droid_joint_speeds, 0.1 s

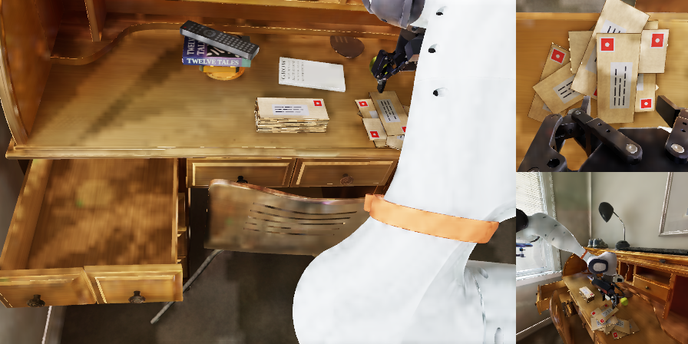R joints -23 46 -15 -86 9 129 -29, 576 -413 80, -5 -4 -100, 20 98 -5, 87. Camera -70 233 713, 58 -29 -76, -32 -94 11

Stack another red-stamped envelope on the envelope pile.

[0.08, 0.06, -0.04, -0.27, -0.06, 0.49, 0.06, 0.01]
